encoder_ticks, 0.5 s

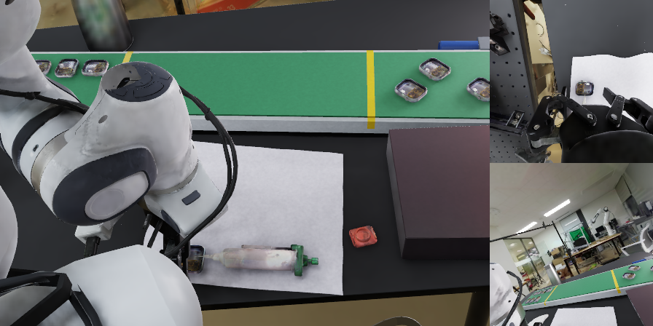R joints 33 11 -20 -166 59 173 44, 304 -3 22, 0 3 -100, 100 -1 0, 88. Camera -123 -204 748, 63 14 -76, 9 -99 -11
2420,2173,1825,164,2724,4020,2553,88

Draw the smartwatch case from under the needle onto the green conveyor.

2460,2196,1803,174,2746,4026,2561,88
